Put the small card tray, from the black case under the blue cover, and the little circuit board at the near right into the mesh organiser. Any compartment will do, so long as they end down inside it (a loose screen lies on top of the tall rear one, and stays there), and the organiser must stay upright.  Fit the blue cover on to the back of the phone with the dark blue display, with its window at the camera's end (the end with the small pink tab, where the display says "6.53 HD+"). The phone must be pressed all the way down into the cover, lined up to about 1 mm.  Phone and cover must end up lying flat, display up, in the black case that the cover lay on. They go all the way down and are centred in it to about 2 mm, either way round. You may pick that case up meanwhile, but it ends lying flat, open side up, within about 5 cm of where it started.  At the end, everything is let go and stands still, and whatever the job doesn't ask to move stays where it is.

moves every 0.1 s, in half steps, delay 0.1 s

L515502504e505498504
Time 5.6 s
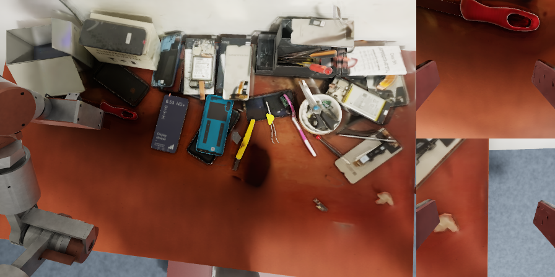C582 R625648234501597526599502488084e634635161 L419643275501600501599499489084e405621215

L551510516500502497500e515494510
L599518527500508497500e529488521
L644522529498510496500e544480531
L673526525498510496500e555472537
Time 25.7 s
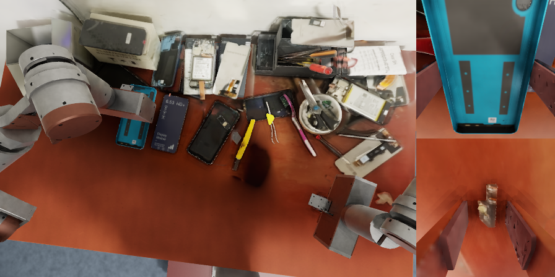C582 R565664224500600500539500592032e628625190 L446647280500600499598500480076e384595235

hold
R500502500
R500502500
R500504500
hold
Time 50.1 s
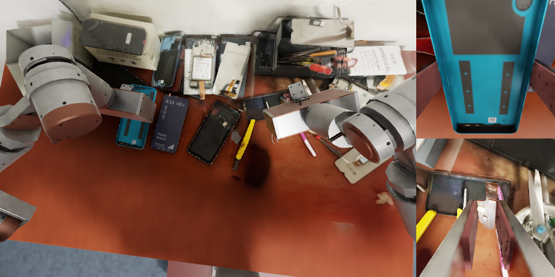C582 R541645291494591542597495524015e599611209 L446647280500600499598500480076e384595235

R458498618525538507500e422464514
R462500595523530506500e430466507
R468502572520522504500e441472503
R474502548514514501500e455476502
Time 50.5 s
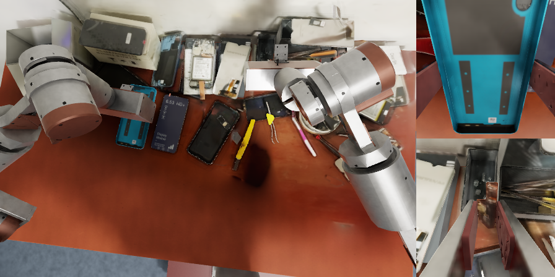C582 R533646314503582557600499496015e584604212 L446647280500600499598500480076e384595235

R481500526507506501500e472486500
R492500509e490494500
hold
hold
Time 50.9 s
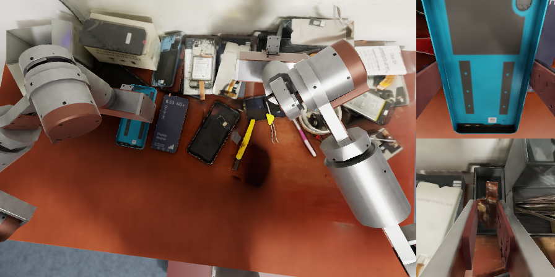C582 R530646319505579561600500491015e579601212 L446647280500600499598500480076e384595235

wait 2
R502510504
R502520507
R504522508
R505522507
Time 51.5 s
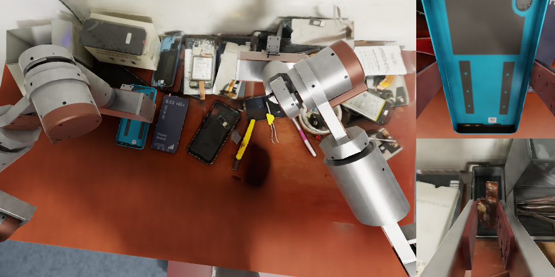C582 R531648321505579561600500491015e579601212 L446647280500600499598500480076e384595235

R503520505
R502516504
R502514504
R502514504
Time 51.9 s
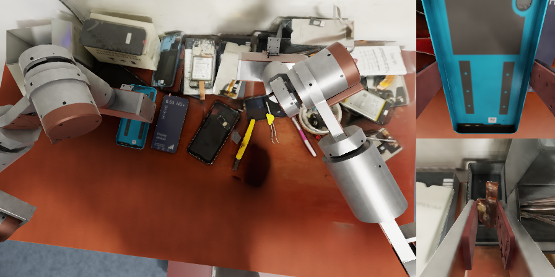C582 R532652322505579561600500491015e579601212 L446647280500600499598500480076e384595235

R502514504
R502510504
R500510503
R500510503
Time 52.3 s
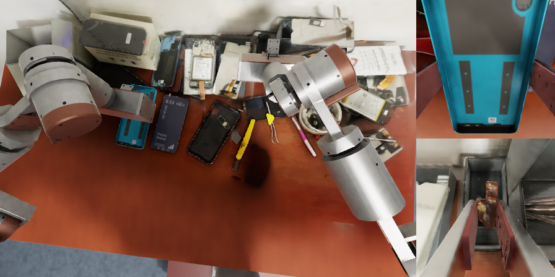C582 R532655323505579561600500491015e579601212 L446647280500600499598500480076e384595235

R500508503
R502508501
R500506500
R499506502
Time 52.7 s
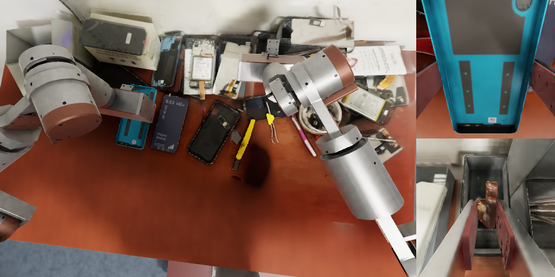C582 R532656323505579561600500491015e578601212 L446647280500600499598500480076e384595235

R499506502
R500506500
R502504501
R500504500
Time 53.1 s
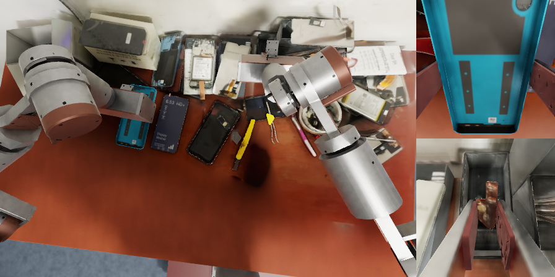C582 R532657323505579561600500491015e578601212 L446647280500600499598500480076e384595235

R500504500
R500506500
R500506503
R500504503
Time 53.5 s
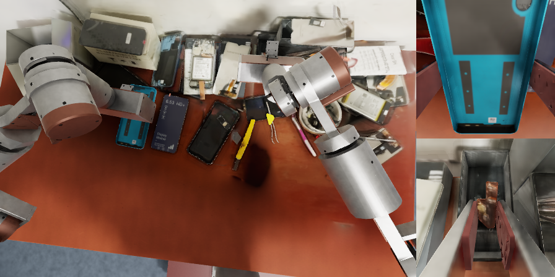C582 R532658324505579561600500491015e578601212 L446647280500600499598500480076e384595235

R500504500
R500504500
R500506500
hold
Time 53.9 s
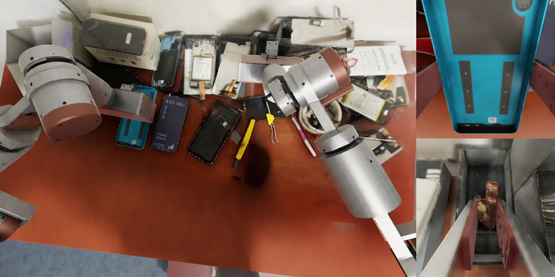C582 R532659324505579561600500491015e578601212 L446647280500600499598500480076e384595235

hold
hold
hold
R500500500500500500514
R500500500500500500505
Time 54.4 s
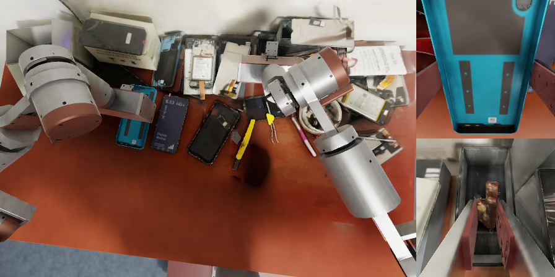C582 R532659324505579561600500491019e578601212 L446647280500600499598500480076e384595235

hold
hold
hold
hold
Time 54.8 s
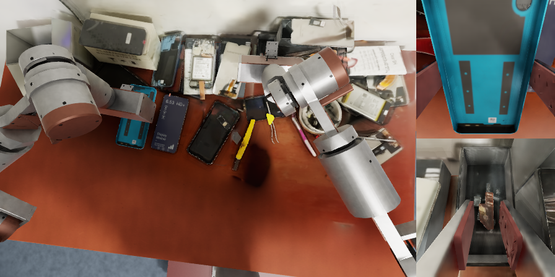C582 R532659324505579561600500491021e578601212 L446647280500600499598500480076e384595235

hold
R500492500
R500486500
R499478494
R499472492
R497460485
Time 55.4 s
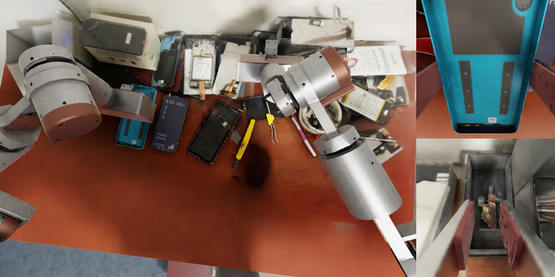C582 R531656323505579561600500491021e578601212 L446647280500600499598500480076e384595235

R498450477
R496446476
R496448476
R499470486
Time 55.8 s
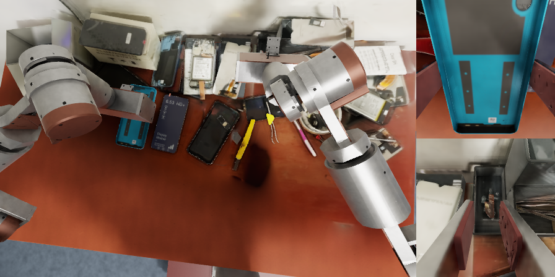C582 R530645319505579561600501491021e579602212 L446647280500600499598500480076e384595235

R501492496
hold
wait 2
R498504496498498499500e500502500
R491510485495492496500e500502497
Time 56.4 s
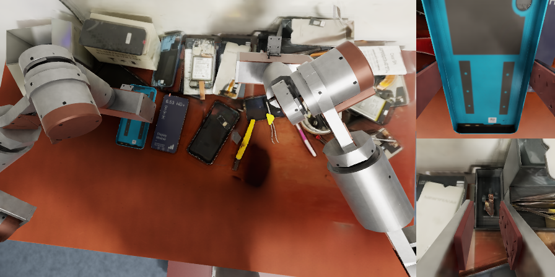C582 R530643317505579561600500491021e580602212 L446647280500600499598500480076e384595235

R483518471489482494500e498504496
R474524456483474492500e498506493
R466528444479466491500e497506495
R460530434476460491500e498508493
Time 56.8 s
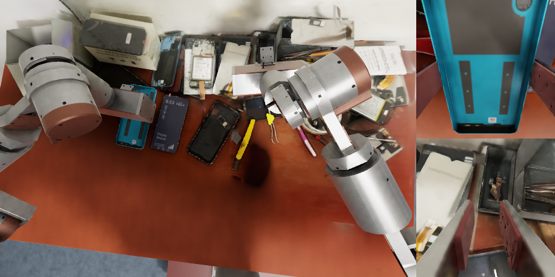C582 R526647310501584554600494508021e579603211 L446647280500600499598500480076e384595235

R460530426476456491500e499510492
R458526422478450492500e498510490
R457522419478448495500e498510490
R460518419480450496500e498510490
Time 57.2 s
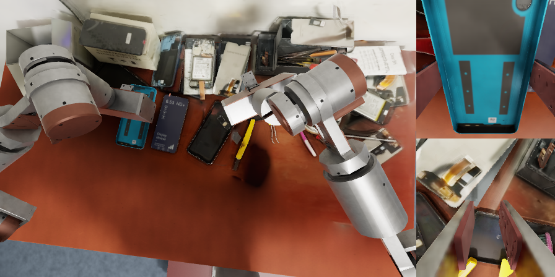C582 R518653295490592537590492543021e579605209 L446647280500600499598500480076e384595235

R464514424481452498500e498508490
R469510431486458499500e498508493
R474506440489464501500e501508493
R481502456492472501500e499506494
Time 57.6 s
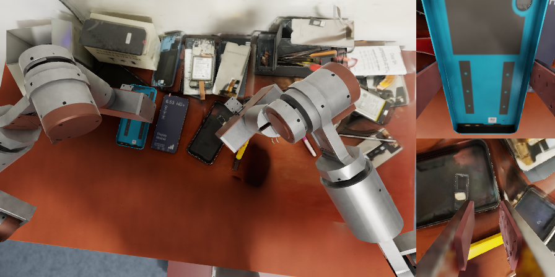C582 R510655279482596521570497572021e579606208 L446647280500600499598500480076e384595235

R489502476494484501500e500502497
R495500491e501502498
hold
hold
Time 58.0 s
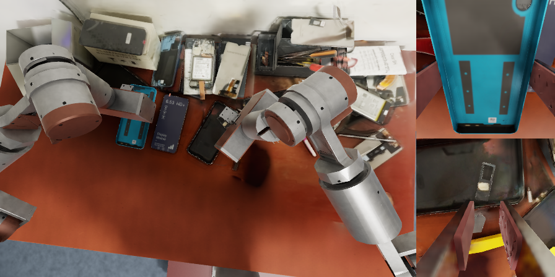C582 R509656275480597516562500579021e578607207 L446647280500600499598500480076e384595235

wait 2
R491508508500508500500e491496498
R471526523500526500500e469484500
R458538530500536500500e452474499
R464528525502526501500e460476498
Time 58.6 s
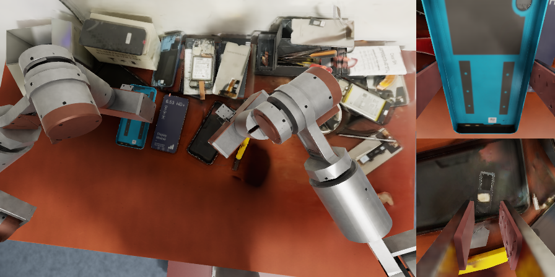C582 R505660277481597517571501570021e575605207 L446647280500600499598500480076e384595235

R484510510500510500500e483490499
R496502502
hold
hold
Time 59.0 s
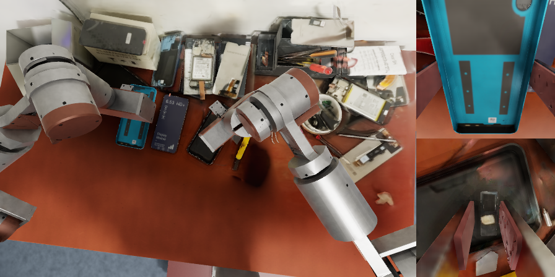C582 R501662279483597519577501564021e570602207 L446647280500600499598500480076e384595235

hold
R500500500500500500511
R500502500502500501511
R502506501
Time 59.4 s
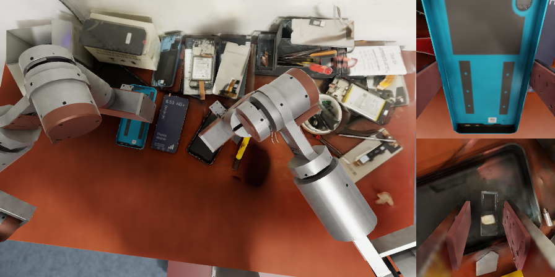C582 R501662279483597519577501564029e570602207 L446647280500600499598500480076e384595235

R500504500
R500502500
R500504500
R500504500
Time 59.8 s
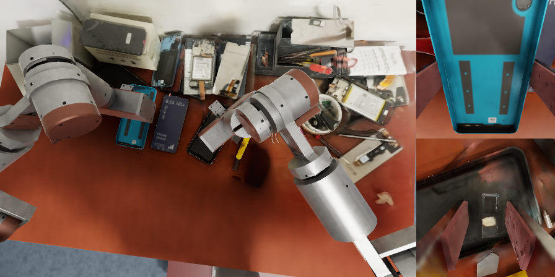C582 R501662280482596520577501564031e570603207 L446647280500600499598500480076e384595235

R500504500
R500504500e508496509
R500504500e508496509
R502504501
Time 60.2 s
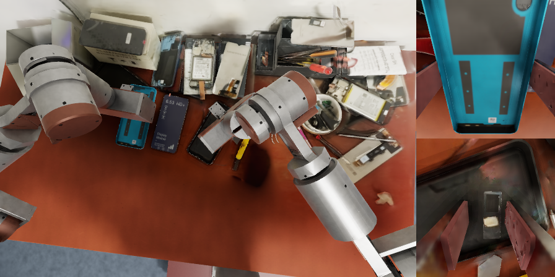C582 R501664279483597519577501564031e571603207 L446647280500600499598500480076e384595235

R500504500
R500504500
R500504500
R500504500
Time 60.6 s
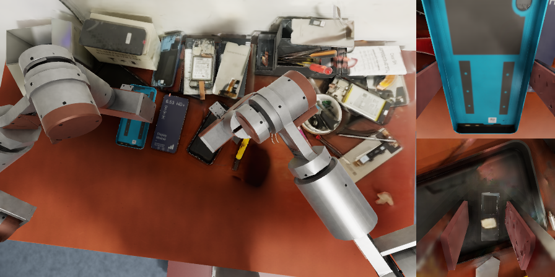C582 R501664280483596520577501564031e571603207 L446647280500600499598500480076e384595235

R500504500
R500504500
R498504499
R500500500
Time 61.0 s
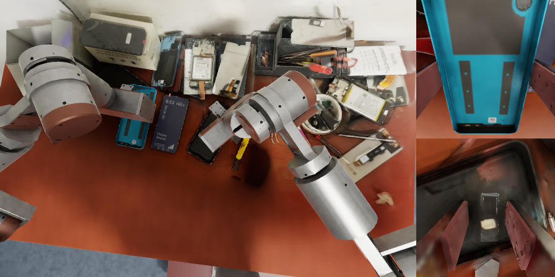C582 R501664280482596520577501564031e571603207 L446647280500600499598500480076e384595235

R500500500
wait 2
R500502500500500500495
R500502500500500500495
R500500500500500500491
R501500498500500500491
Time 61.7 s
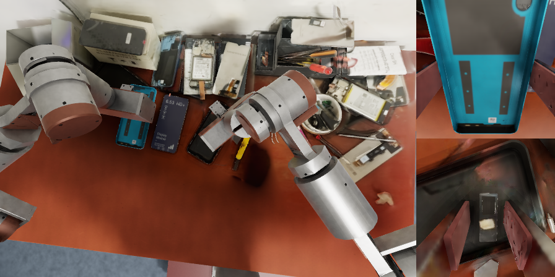C582 R501664280482596520577500564027e571603207 L446647280500600499598500480076e384595235

R500502497500500500491
R498502499500500500491
R500500500500500500491
R500500500500500500492
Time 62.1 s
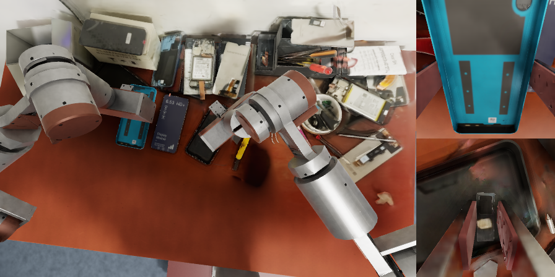C582 R501664280482596521577500564016e571603207 L446647280500600499598500480076e384595235

R501502498500500500493
R501500498500500500495
R500500500500500500495
R498500499500500500506
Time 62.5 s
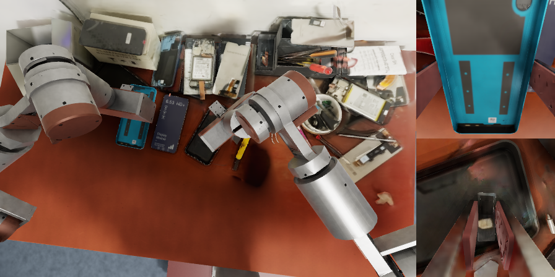C582 R501664280482596521577500564014e571603207 L446647280500600499598500480076e384595235

hold
hold
hold
R501498498
R501496498
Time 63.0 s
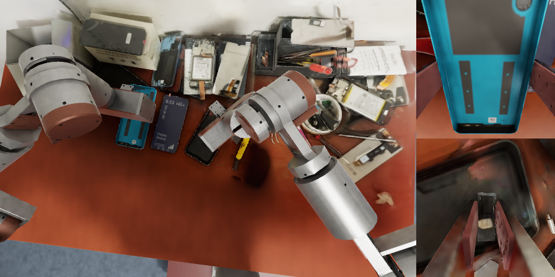C582 R501664280482596520577500564014e571603207 L446647280500600499598500480076e384595235

R500496500
R500494500
R500496500
hold
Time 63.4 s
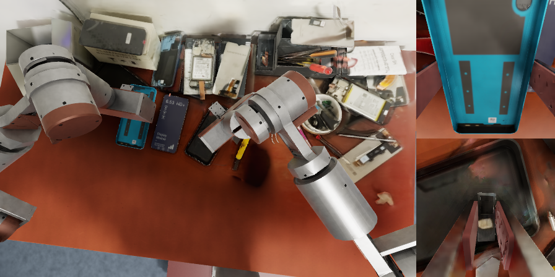C582 R501664280483596520577500564014e571603207 L446647280500600499598500480076e384595235

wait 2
R500492500
R500486500
R502480501
R502474501
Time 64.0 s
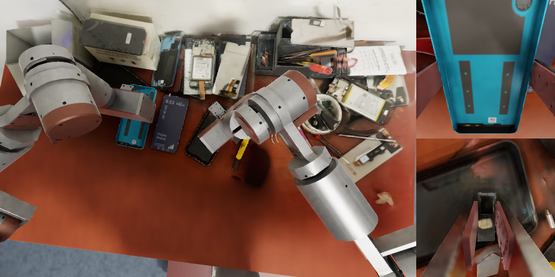C582 R501662279483596520576500565014e571602208 L446647280500600499598500480076e384595235

R500466500
R499462502
R499462502
R500462500
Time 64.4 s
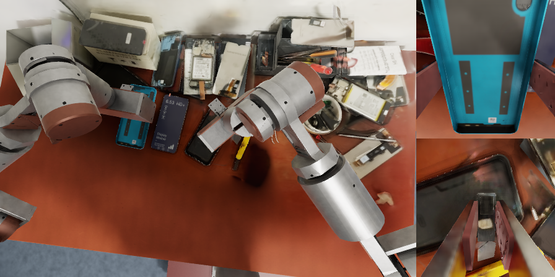C582 R501656279483597520577500564014e572601209 L446647280500600499598500480076e384595235

R500464500
R500466500
R500472500
R500478503
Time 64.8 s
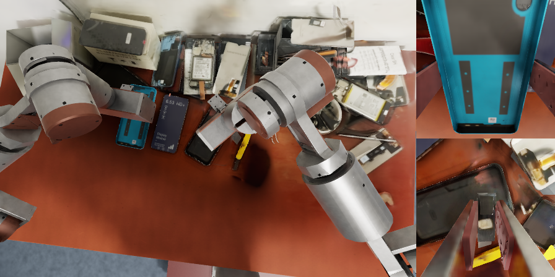C582 R502649280483597520577500564014e572598211 L446647280500600499598500480076e384595235

R499488502
R500496500
hold
hold
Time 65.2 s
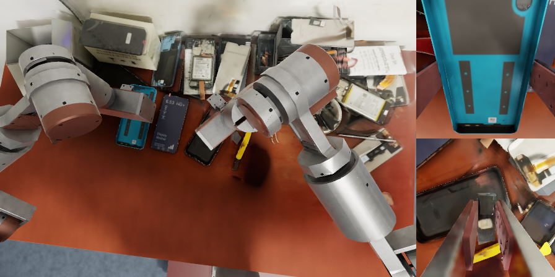C582 R502646280483596520577500564014e572597212 L446647280500600499598500480076e384595235

hold
R507500511502506501500
R515500520506512502500
R518502522506512502500
R518504522506512502500
R515502520506510502500
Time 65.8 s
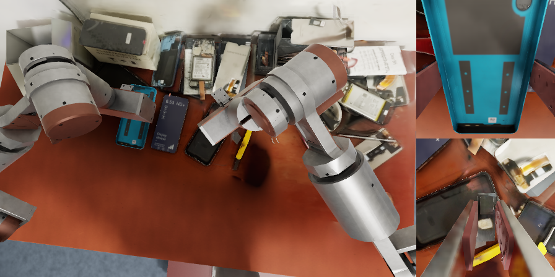C582 R504646283483595524581500558014e573599212 L446647280500600499598500480076e384595235

R515502520506510502500
R515502523507512501500
R518502522507514501500
R517500524506514502500
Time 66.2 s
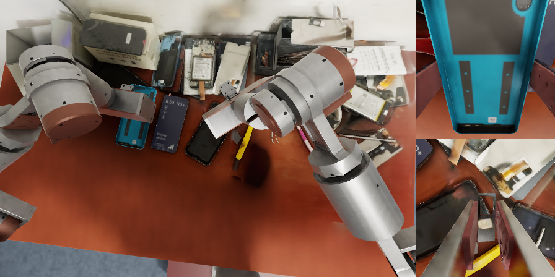C582 R507646288484594530586498551014e575600211 L446647280500600499598500480076e384595235

R515502520504510501500
R515502520504510501500
R516502521506512502500
R518502522507512503500
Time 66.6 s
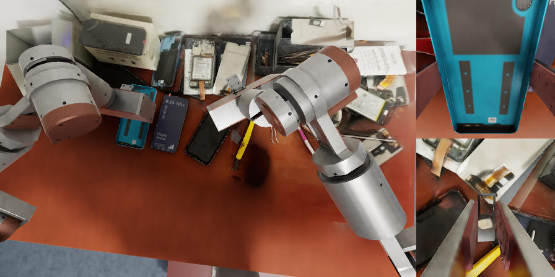C582 R510646292486592535590497543014e576601211 L446647280500600499598500480076e384595235

R518502522507512501500
R515502520504510501500
R514500521506510502500
R518502522506512502500
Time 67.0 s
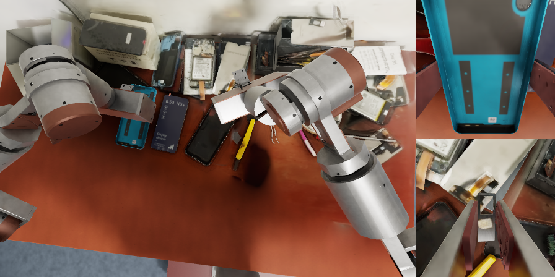C582 R513647297488591541594497535014e578602211 L446647280500600499598500480076e384595235

R518502522507514501500
R517502524507514501500
R513502519506510502500e511500506
R515500520506510502500e513500506
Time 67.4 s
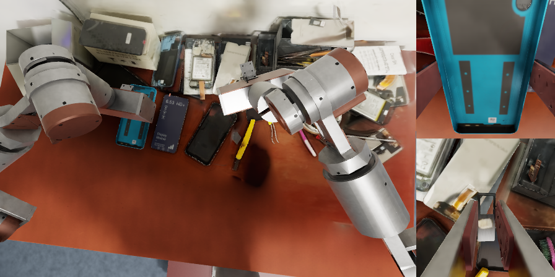C582 R517647301491588546597497525014e579603211 L446647280500600499598500480076e384595235

R518500522506512502500
R517500524506512502500
R517502524507512501500
R515502520506510499500
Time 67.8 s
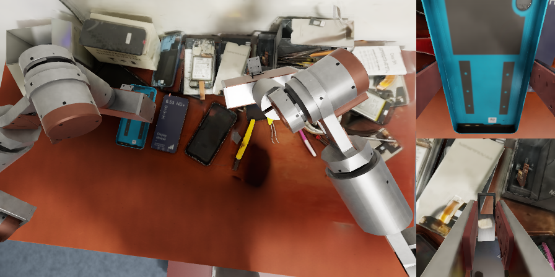C582 R520647306493586550599498517014e580603211 L446647280500600499598500480076e384595235

R516502518504510501500
R515500520506510502500
R513500519506510502500
R512502517504510501500
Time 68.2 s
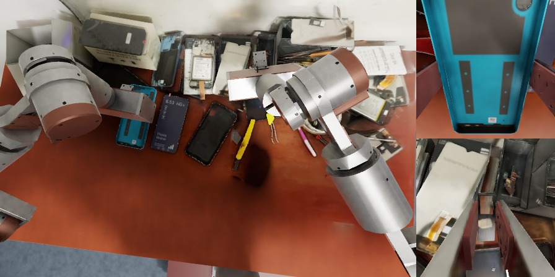C582 R523647310497584554600498509014e581603211 L446647280500600499598500480076e384595235

R511502514504508501500
R510500513504506501500
R508500512503506500500
R508500509503506500500
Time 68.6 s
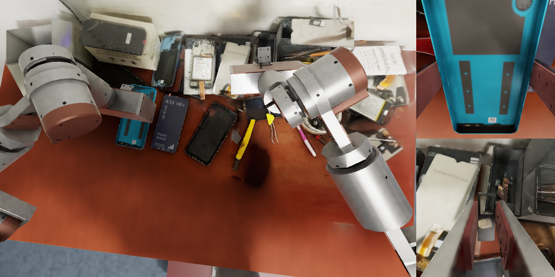C582 R526648313499582557600499503014e581603212 L446647280500600499598500480076e384595235

R507500511502504501500
R505500509502504501500
R507500508504504501500
R507500508503504500500
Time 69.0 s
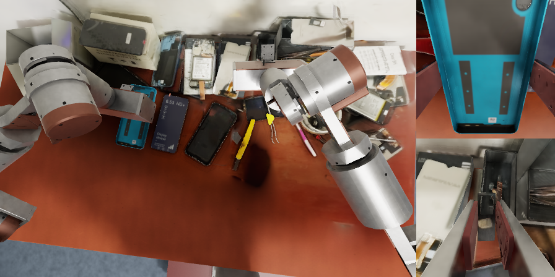C582 R527648315501581558600499499014e581602212 L446647280500600499598500480076e384595235

R507500508502504501500
R503500505502504501500
R503500505
R503500505503502500500
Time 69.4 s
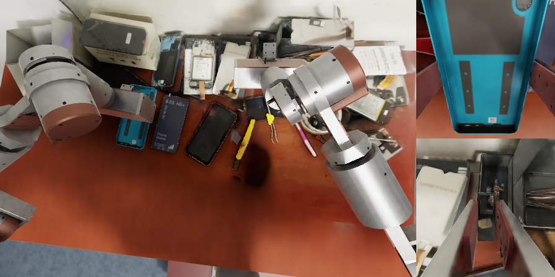C582 R529648316502581559600500496014e581602212 L446647280500600499598500480076e384595235

R503500505
R503500505500502500500
R503500505500504500500
R502498504
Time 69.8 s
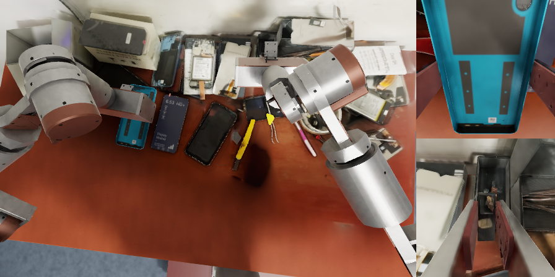C582 R530649317504580560600500495014e581602212 L446647280500600499598500480076e384595235

R503500503502502501500
R505500504
R503500505503502500500
R502500504
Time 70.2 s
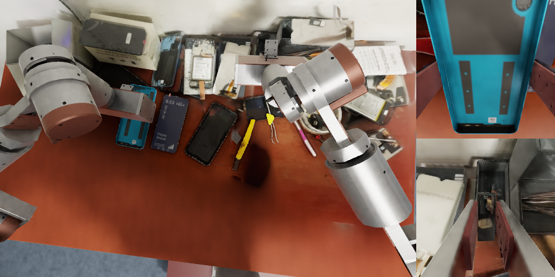C582 R530648318504579561600500493014e580602212 L446647280500600499598500480076e384595235

R503500503
R503500503500502500500
R502500504
hold
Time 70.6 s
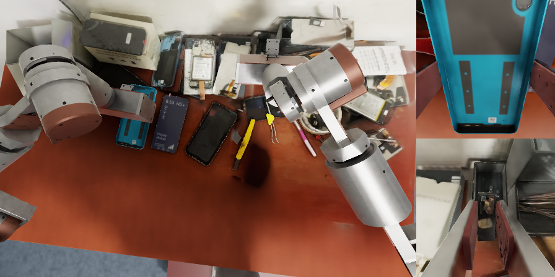C582 R531648319505579561600500492014e580602212 L446647280500600499598500480076e384595235

hold
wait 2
R502510504
R502516510500502500500
R502518510
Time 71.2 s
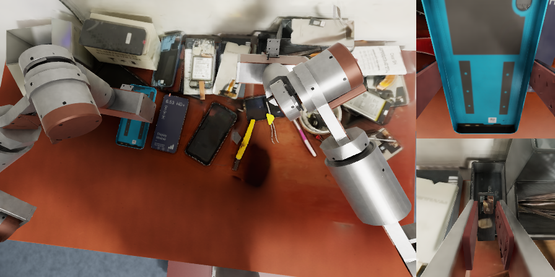C582 R531650320505579561600500491014e580601213 L446647280500600499598500480076e384595235

R501516508
R502514510
R501512508
R501512506
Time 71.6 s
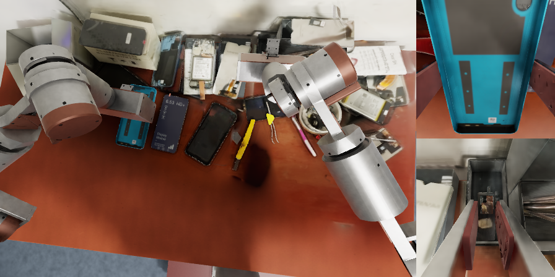C582 R532653322506579561600500490014e579601213 L446647280500600499598500480076e384595235

R501510506502502501500
R502508504
R500508503
R500508503
